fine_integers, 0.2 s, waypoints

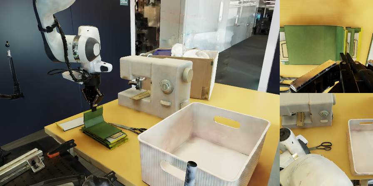R 487 209 117, -2 0 -100, -10 99 0, 4. Camera 73 -566 493, 63 70 -33, 75 -66 0
48726,20938,11744,1620,-31172,44,359

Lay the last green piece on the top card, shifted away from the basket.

49196,22031,10042,1427,-31357,85,22
